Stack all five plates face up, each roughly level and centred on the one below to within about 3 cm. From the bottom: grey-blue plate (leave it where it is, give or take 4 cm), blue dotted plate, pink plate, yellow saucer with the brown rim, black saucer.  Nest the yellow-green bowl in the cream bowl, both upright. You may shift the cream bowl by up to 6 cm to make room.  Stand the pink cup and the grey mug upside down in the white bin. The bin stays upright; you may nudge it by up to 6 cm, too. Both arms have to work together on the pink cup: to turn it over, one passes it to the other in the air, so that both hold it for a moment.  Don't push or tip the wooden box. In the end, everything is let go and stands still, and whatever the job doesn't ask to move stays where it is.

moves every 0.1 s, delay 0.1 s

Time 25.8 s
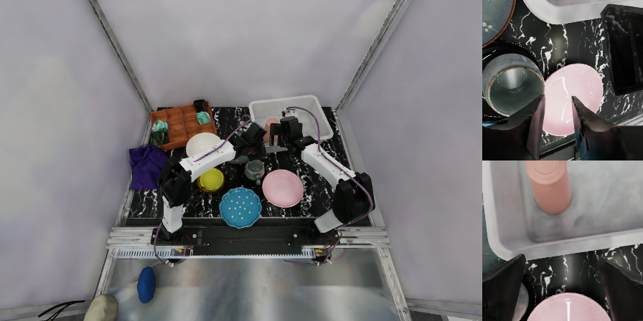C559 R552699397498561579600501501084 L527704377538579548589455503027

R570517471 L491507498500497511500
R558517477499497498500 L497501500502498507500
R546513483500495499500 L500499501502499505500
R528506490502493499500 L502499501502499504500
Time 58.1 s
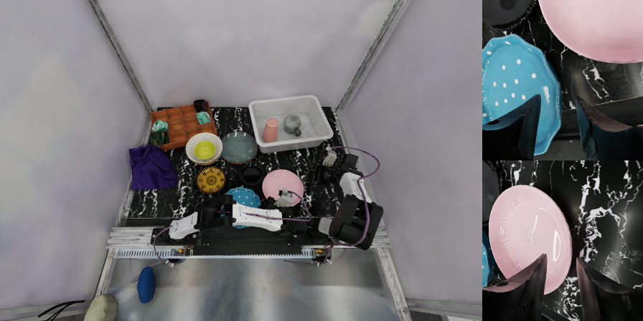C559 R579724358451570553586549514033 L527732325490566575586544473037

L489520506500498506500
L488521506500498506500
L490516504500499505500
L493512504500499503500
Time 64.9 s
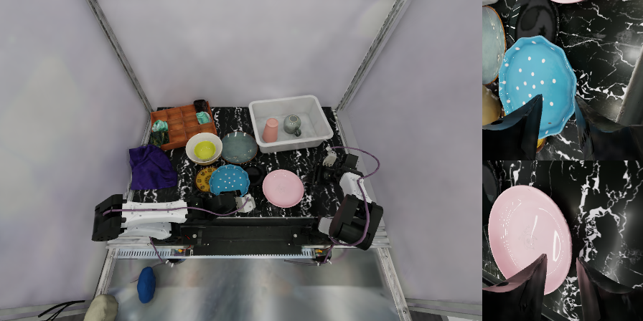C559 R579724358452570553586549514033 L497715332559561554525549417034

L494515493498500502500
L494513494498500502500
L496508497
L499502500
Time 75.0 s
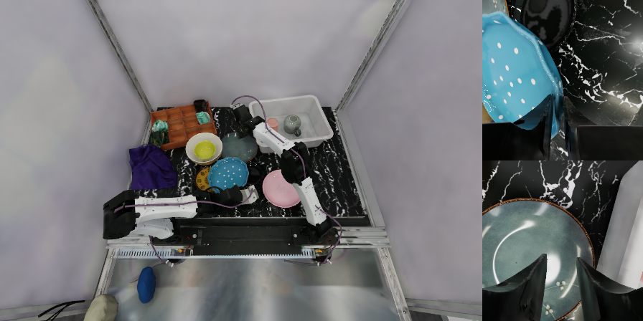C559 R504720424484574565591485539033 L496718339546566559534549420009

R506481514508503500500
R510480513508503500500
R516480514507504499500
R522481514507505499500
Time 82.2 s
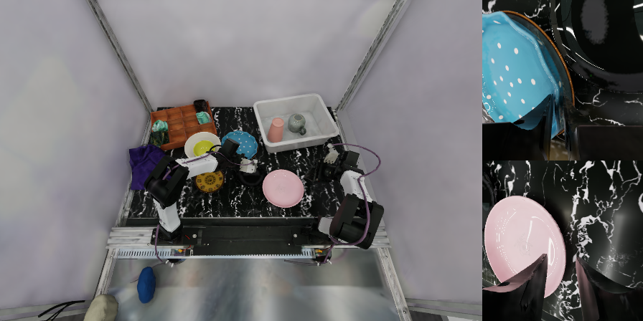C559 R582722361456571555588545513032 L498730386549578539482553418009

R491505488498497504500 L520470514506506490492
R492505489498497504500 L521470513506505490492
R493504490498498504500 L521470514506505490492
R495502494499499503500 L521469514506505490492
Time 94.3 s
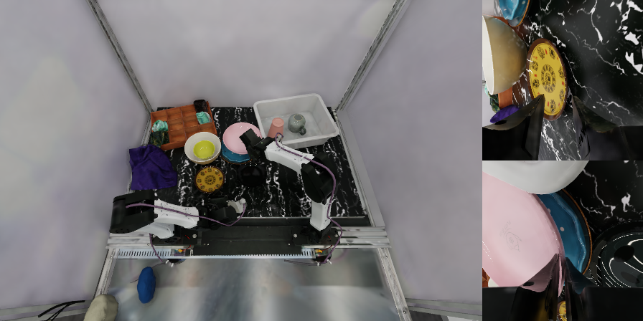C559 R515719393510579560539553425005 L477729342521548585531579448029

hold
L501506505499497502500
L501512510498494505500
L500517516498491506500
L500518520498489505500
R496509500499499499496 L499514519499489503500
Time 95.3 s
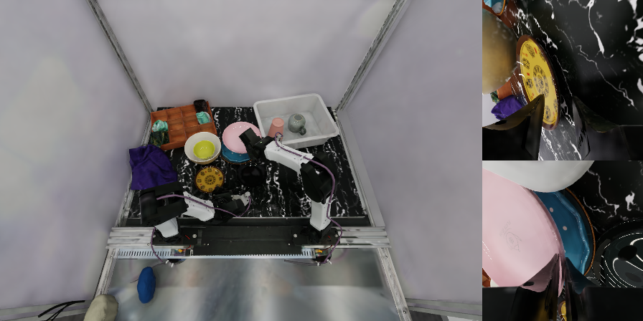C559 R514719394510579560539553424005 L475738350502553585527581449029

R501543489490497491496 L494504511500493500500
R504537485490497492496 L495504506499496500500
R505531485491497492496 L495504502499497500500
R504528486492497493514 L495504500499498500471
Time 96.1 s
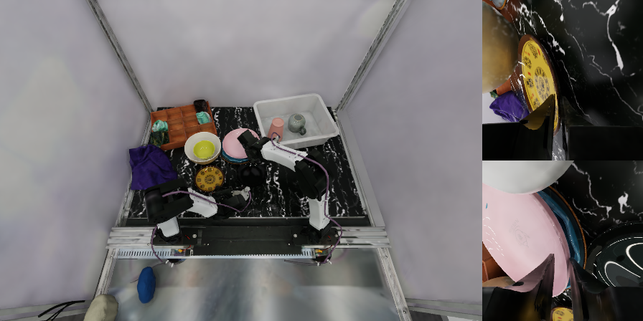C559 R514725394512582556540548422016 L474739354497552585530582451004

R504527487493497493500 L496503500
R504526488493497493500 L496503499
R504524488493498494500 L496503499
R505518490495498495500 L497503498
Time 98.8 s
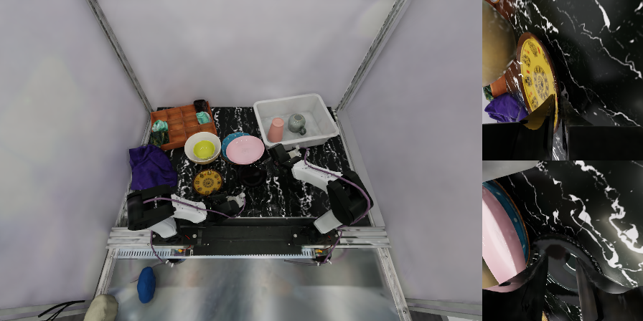C559 R537728375492581558556552436031 L473736346510554583531578446004

R500478503533462525500 L545443501509520495496
R493478507535464524500 L548443508509522500496
R490476509536467523500 L555437512510523500496
R486468516535473520500 L560433521511525498496
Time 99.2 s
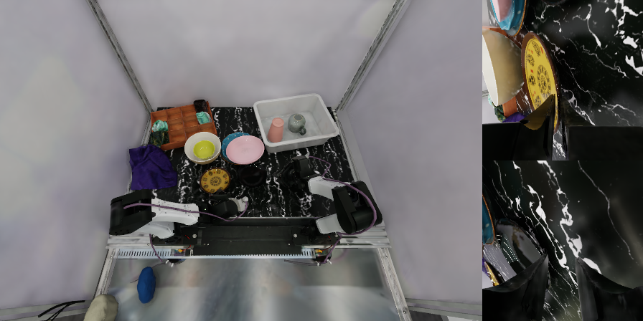C559 R546738367464574557561565455031 L480728344525554580520578441004

R486464519532479516500 L559433528511525496496
R488463519527485511500 L553438541511525496496
R491464519522491508500 L553440549512525495496
R493465520519494506500 L553443556513526493496
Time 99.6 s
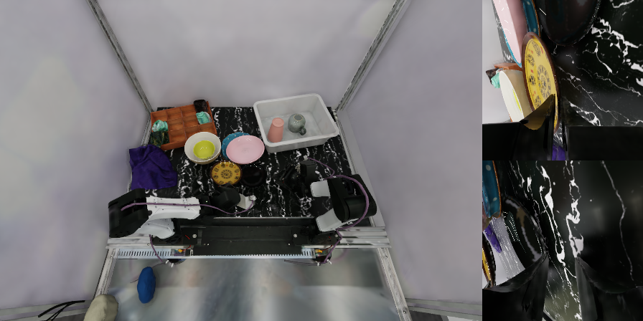C559 R544738366445561558558577474030 L489721350538558572501577437004

R495466521518497506500 L557442561515526491496
R496467522517498506500 L556441564517525487496
R497467522517499506500 L553441565518522485496
R497470520515499505500 L549444565519519483496
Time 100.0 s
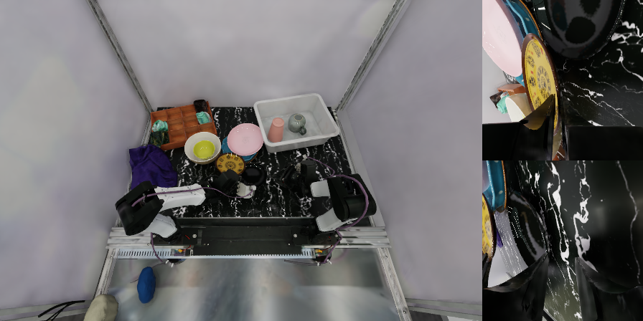C559 R543737366442557558557579479030 L493723364543565562486573433004

R497473518513500504500 L542451563519516483496
R497478515511500503500 L532460559517512485496
R498482512509500502500 L525466558516509487496
R499488509506501501500 L522468552515507489496
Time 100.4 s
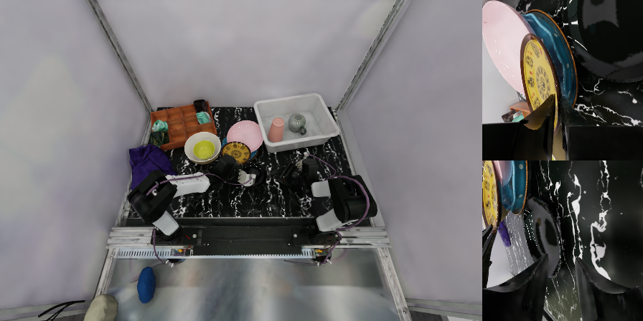C559 R542732369440550562555582487030 L497723379553560560485576437004

R500493506 L521469547514507490496
R500497504 L520467536513506491496
R500499503 L520466529513506491496
R501501502 L520465522512505492496
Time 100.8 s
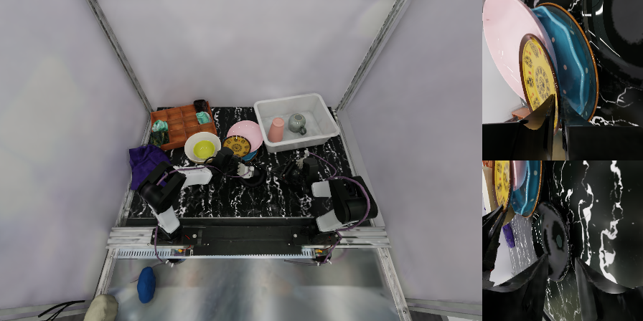C559 R542729371439547564554583491030 L497725389555558560486577438004

R501502501 L520464518512505492496
R501503500 L520463517512505492496
R501504499 L519463516512504492496
R501504499 L519463516512504492496
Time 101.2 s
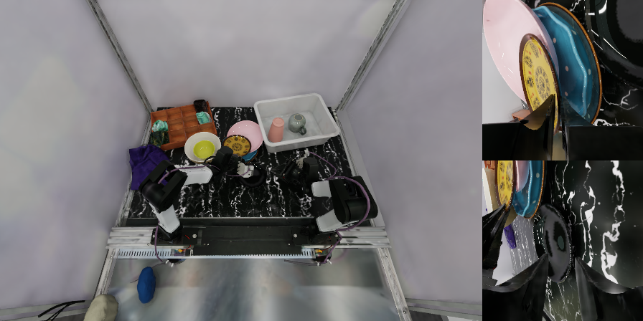C559 R542729371439546565554584491030 L497725390556558560486578439004

R500503499 L519463516512504492496
R500503498 L518464515512504492496
R500503498 L515465515512502493496
R500503498 L511469513511501494496
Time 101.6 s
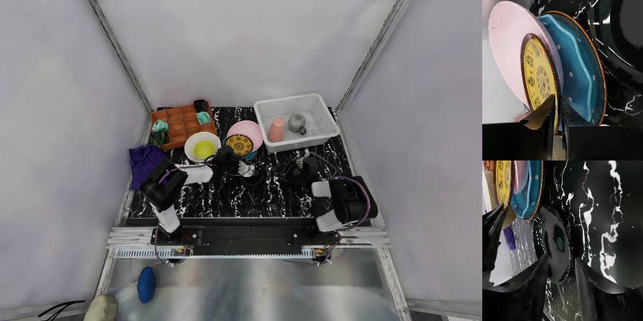C559 R542729371440546565554583490030 L500724391559556559485579440004

R500503498 L507474511509500495496
R500503498 L504481508507499496496
R500503498 L501487505504499497496
R500502498 L500491502503499498496
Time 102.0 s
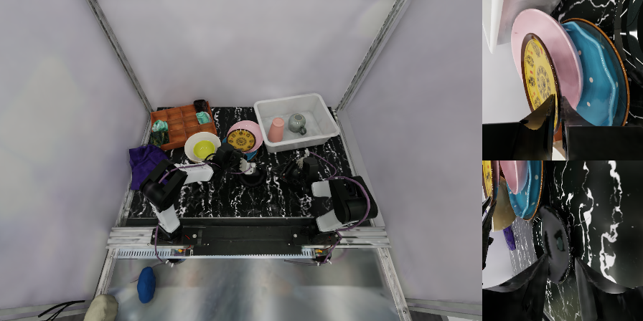C559 R542729371440547565554583490030 L502719394561550561488583446004

R500502498 L499494501
R500502499 L499496500
L498498500
L497499500
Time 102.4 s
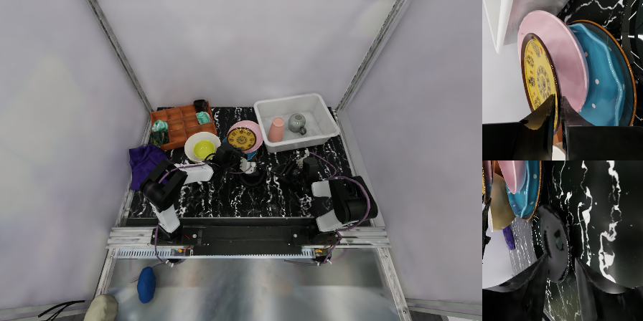C559 R542730371440547565554583489030 L502717394562548562489584447004

L498499500
L499499499
hold
L498499499
hold
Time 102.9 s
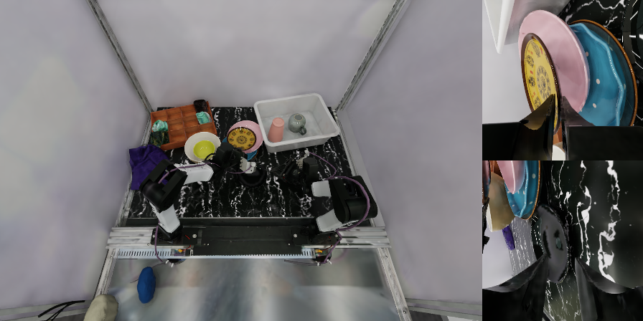C559 R542730371440547565554583489030 L502717394562547563489584447004

L498502499
L499503499
L499504499
L499504499
L499500497499500500497
L498495496500500499496
L495483492503500497497
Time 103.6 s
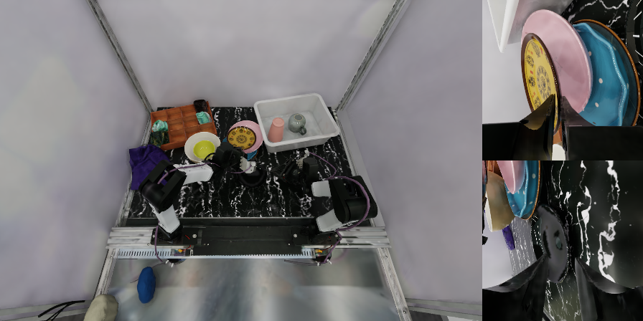C559 R542730371440547565554583489030 L502716394562546563490585448004

L491473489505500496496
R500484500506500501500 L479473484505498496496
R499469501511500501500 L469477483505496496497
R492460510511508498500 L456489483503493497497
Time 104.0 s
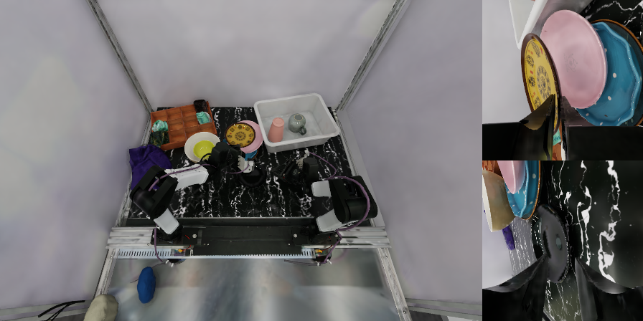C559 R542729371440546565554583490030 L500706391564539566494588453004

R485460518508516495500 L446498485501491498497
R478472527500526491500 L447504489500490499497
R478480536494534489500 L453505490500491500496
R484485543491542488500 L469506492499494500497
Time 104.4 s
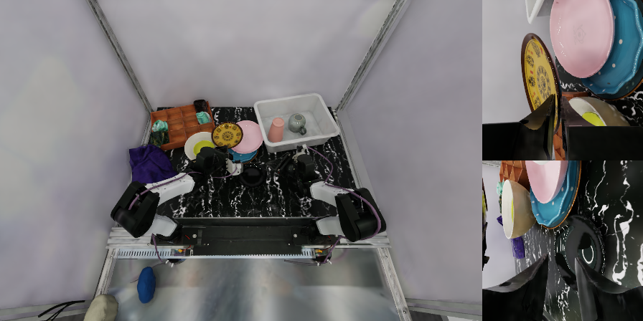C559 R534716375447541574557582495030 L485701387559534573501591457004

R490490544490546486500 L479510493498497501497
R496499542489547485500 L488513496497498501497
R499504538489548484500 L493517497496499502497
R506513529490543485500 L496518497495500502497
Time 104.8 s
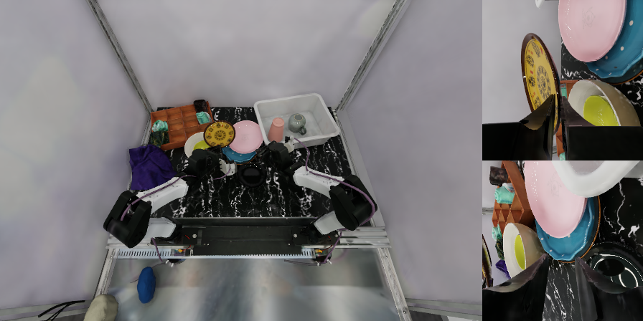C559 R522710388478551583559575470030 L479699386557531576504592460004

R511521520492538485500 L497516497496500502497
R519521507494528488500 L498516498496500502497
R521515500497519491500 L497516498496500502497
R519505496499512494500 L498514498496500502497
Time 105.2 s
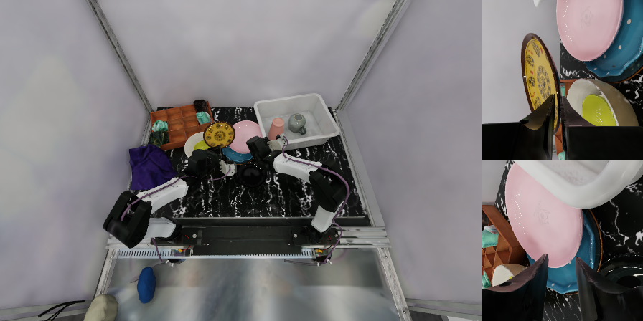C559 R520715396508559581554565447030 L478700385556532576504591460004

R514497498501508496500 L498511499497500501497
R510496499501505496500 L500509500
R508495499502504497500 L500507500
R505495500502503497500 L501505500
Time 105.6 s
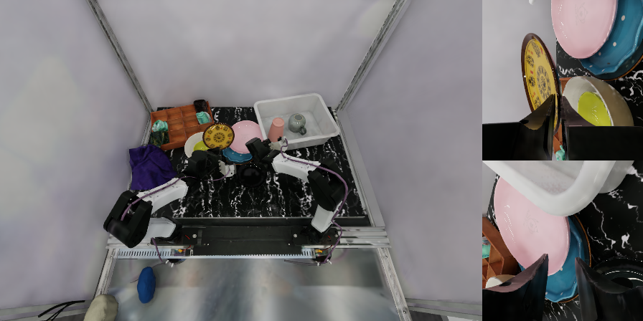C559 R523717395515559579552563443030 L478702385556534576503591458004

R502495500 L501502500
R500495500
R500496500
hold
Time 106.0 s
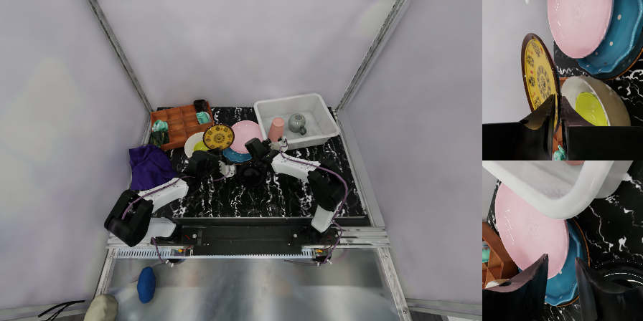C559 R524716395518558580553563443030 L478703385555535576503590457004

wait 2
R499502502
R499505504499500502500
R498513510499500503500
R497521516498501504500
R494527519498501504500
R494530520497501503500
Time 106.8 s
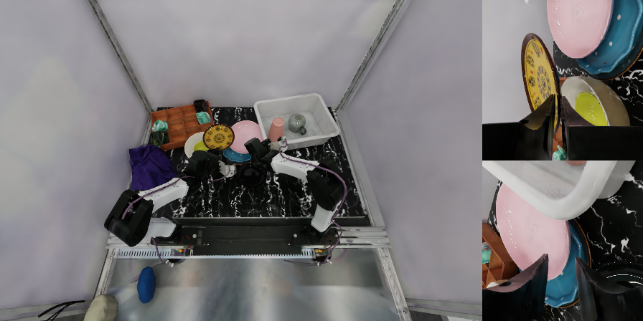C559 R523717396518558580552563443030 L478703385555535576503590457004

R494526518497500503490
R493520517497500503490
R493517516498500503492
R494518515498500503500
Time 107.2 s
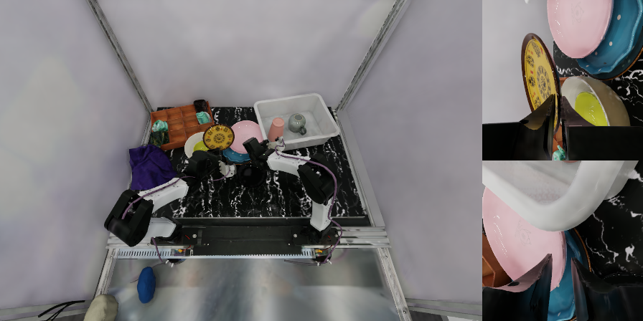C559 R522723400520559578552562441021 L478703385555535576503590457004

R495519513497500502500
R496519512497500502500
R497515510498500502500
R499513506498499502500
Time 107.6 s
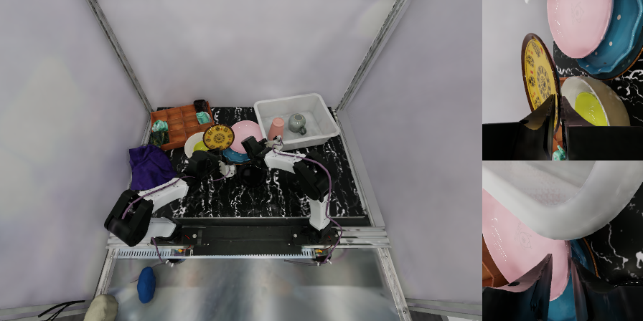C559 R521726403520559578551561440021 L478703385555535576503590457004

R500511504498499502479
R500511504498499502479
R499510505498500503487
R499509505499500503500
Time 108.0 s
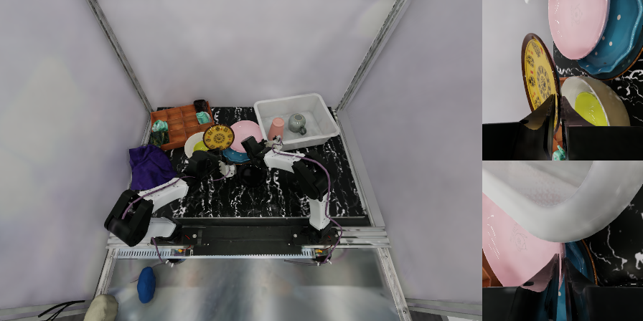C559 R521727403520560577552560439005 L478703385555535576503590457004

R498508505499500503500
R499507504
R500506503
R502505501
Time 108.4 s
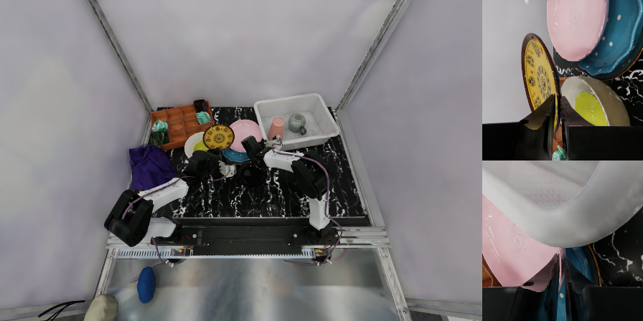C559 R520727405518560578550562440004 L478703385555535576503590457004

R503505499
R504504498
R504504497
R504504497
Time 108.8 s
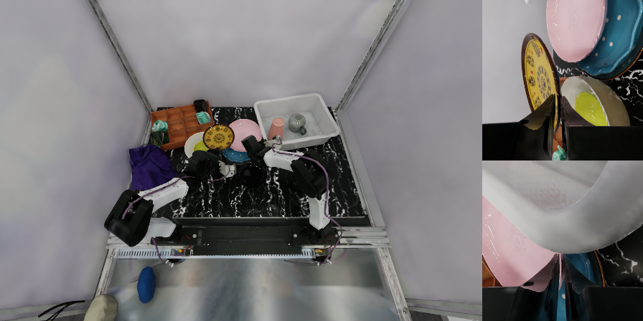C559 R519728405517561578549563440004 L478703385555535576503590457004

R504504497
R504504497
R504504497
R504504497
R504504497
R504504497
R504503497
R504503497
R503502498
R503503498
R503503498
R503502498
R503502498
R503502498
R503502498
R502502497
R501501496
R499500492497501499496
R496498489495501500496
R493496485494502500496
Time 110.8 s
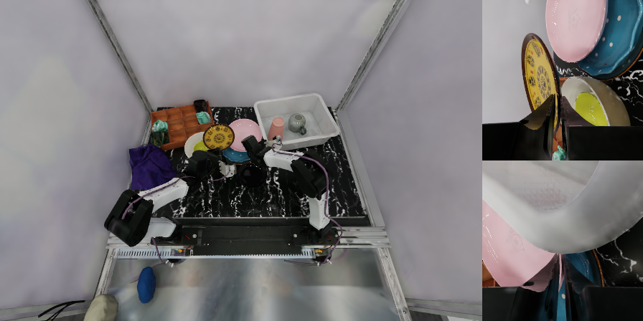C559 R520728405518561577548563439004 L478703385556534576503590457004

R490495481493502501497
R488496478492501501497
R487497477492501502497
R485498476492501503497
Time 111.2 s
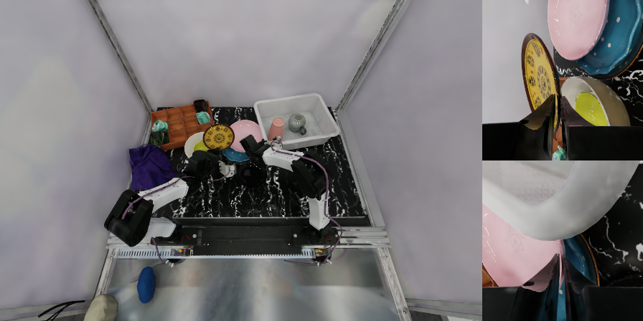C559 R520727402522565573545559433004 L478703385556534576503590457004

R483499475491500504497
R482500475491500505497
R480500476491499506497
R480500479492498506497
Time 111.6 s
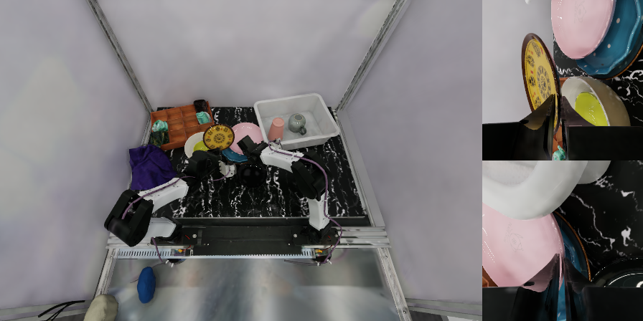C559 R520727398525569568542555428004 L478703385556534576503590457004

R479500482493497506497
R480501485494496506497
R480500487495495506497
R480501489496495505497
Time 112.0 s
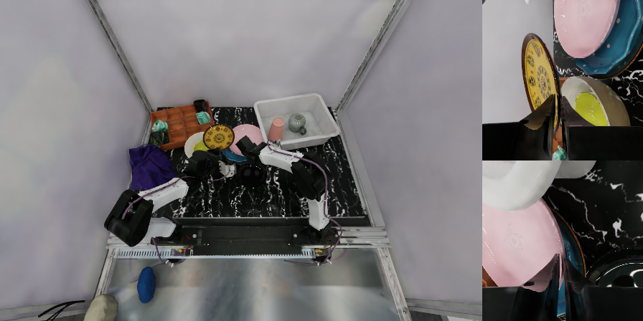C559 R520727396526571565539554425004 L478703385556534576503590457004

R480501489496494505497
R480501489496494505497
R481501490496494505497
R484500492497495504497
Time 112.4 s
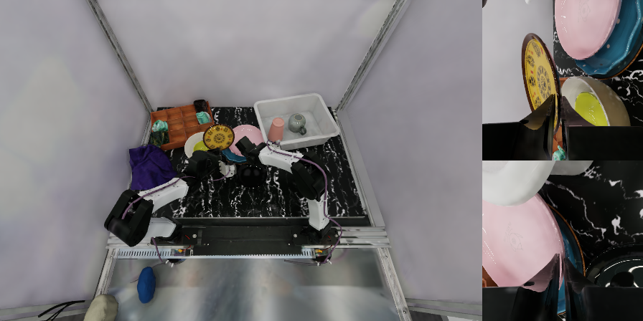C559 R519727395526572565539553425004 L478703385556534576503590457004

R487499495498496504497
R491499498499497503497
R494498501500499503497
R497497503
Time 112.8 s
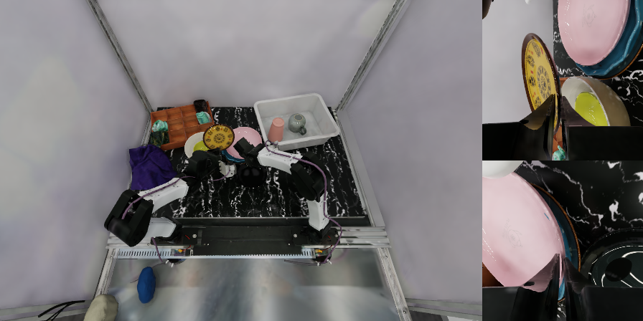C559 R515728392521575563541551425004 L478703385556534576503590457004

R500496504
R502496505
R503496505
R502496505
R503496505
R502496505
R502496505
R502496505
R502496504
R502497504
R502497503
R502497503
R502497503
R502497503
R501497502
R499498501
R496498499
R495498498
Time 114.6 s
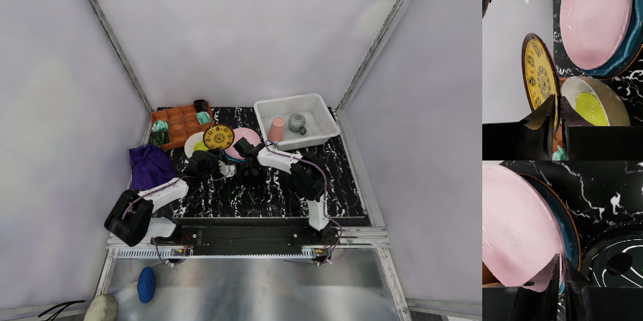C559 R514728392519576562541551424004 L478703385556534576503590457004

R494498498
R493499498
R493499499
R493499499
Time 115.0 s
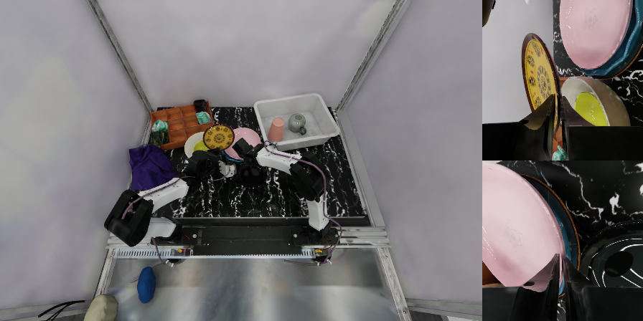C559 R514728391521575562541551425004 L478703385556534576503590457004

R493500499500500501515
R493500499500500502515
R493500499500500502513
R494503497
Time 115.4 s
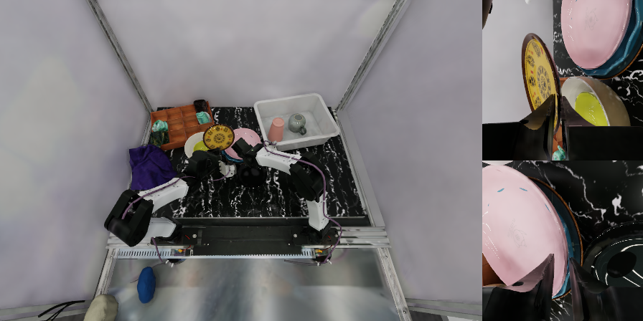C559 R514727392522574564541552425017 L478703385556534576503590457004

R495504497
R496503498
R497501499
R498497497
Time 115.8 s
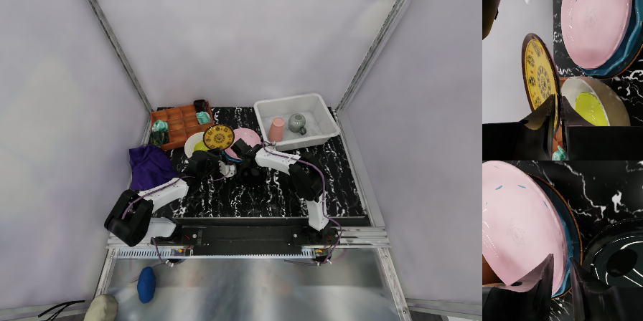C559 R513728391522574563541552425018 L478703385556534576503590457004

R499494495499498502500
R502485490501498503500
R504476486502497504500
R513470480504492506500
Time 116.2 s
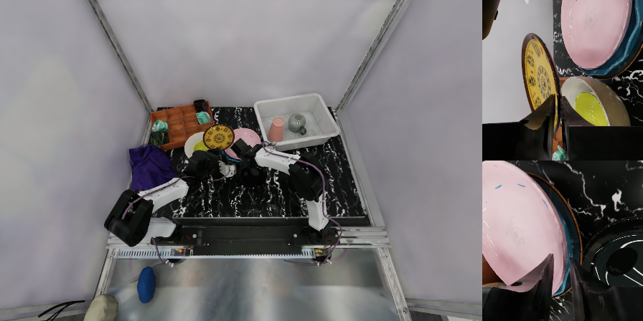C559 R513727391522574563541552425018 L478703385556534576503590457004

R520467477506487508500
R530473476508479510512
R534478480510473511512
R535486485512469512509 L505501502499501501496
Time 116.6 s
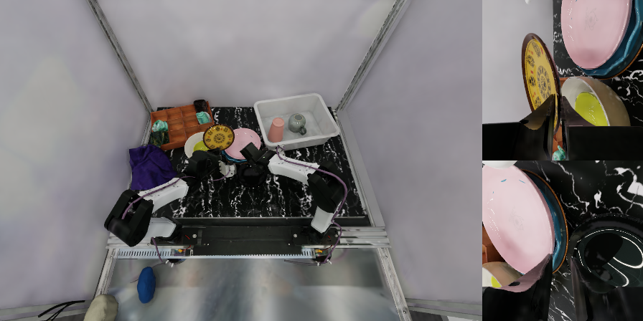C559 R520720382510573567545557431025 L478703385556534576503590457004

R531490488514466513500 L510501504
R521496487516462514500 L524502509498503502496
R515501485517460514500 L536499515498503502496
R510507485518459514500 L550494520498505502496
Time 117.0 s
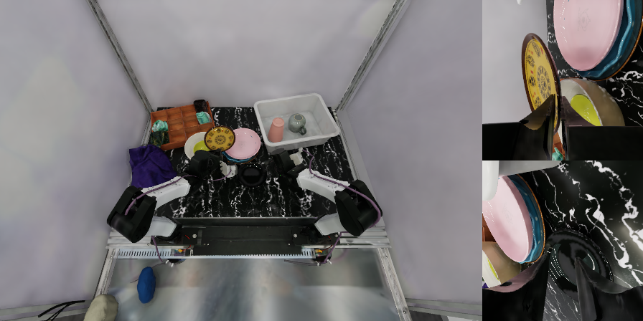C559 R536722376486569571552566445029 L480706386556538574500589454004

R506509484520459514500 L554494522497504502497
R501506485520462513500 L545503520496503503497
R498502486521465512500 L535513516495502504496
R493495490519471510500 L518526510494502505496
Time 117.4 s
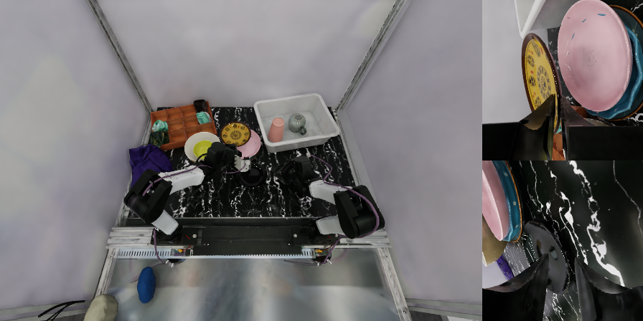C559 R544731371460563567556575463029 L497706393562540568495588453004

R493490493518476508500 L508533506494502505496
R492486496516483506500 L503527503495502504496
R493485497514487504500 L502517503498502502496
R495489496511491502500 L503504502
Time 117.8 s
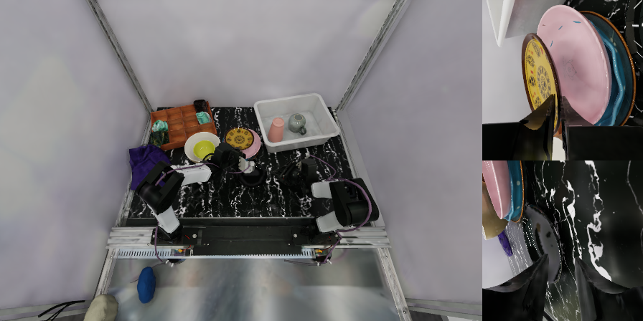C559 R543732369445554564555581479029 L500717394560548564490584446004

R497492496508493501500 L503497502
R498494496507495501500 L502495502
R499494496506496501500 L501496502
R499495497506497501500 L500498501
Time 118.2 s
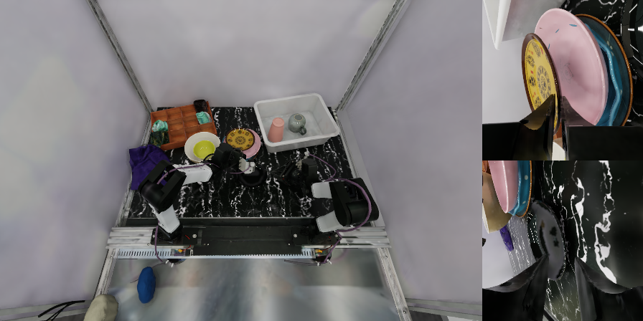C559 R542731369442551564555582484029 L501717394561547563490584447004

R500494500505498501500 L500498501
R500494502504499501500 L500498501
R500495502
R500497501
